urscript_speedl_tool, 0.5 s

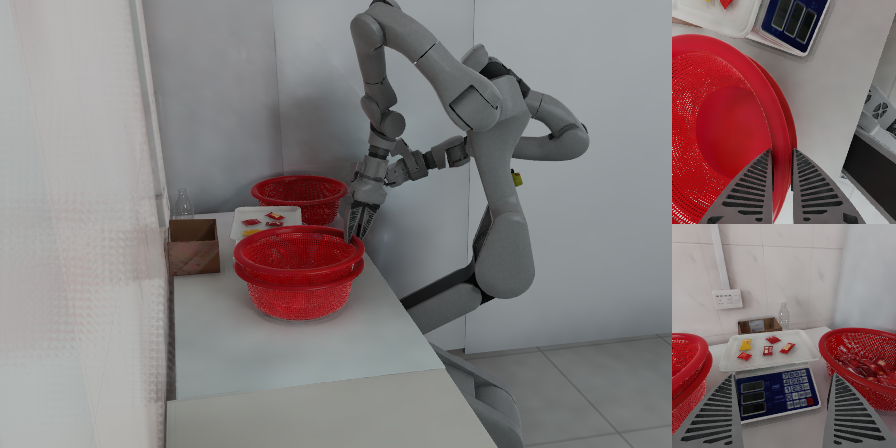R 53 646 2102, -92 38 10, 11 1 99, 119. L 47 710 1825, -27 96 -12, 85 29 44, 25. Camera 868, 0 34 94, 100 0 0

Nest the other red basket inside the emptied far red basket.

speedl(in_tool([0.000, 0.000, 0.000, 0.00, 0.00, 0.00]), a=5) # right
rq_move(2) # right
speedl(in_tool([0.000, 0.005, 0.019, 0.00, 0.00, 0.00]), a=5) # left
rq_move(255) # left
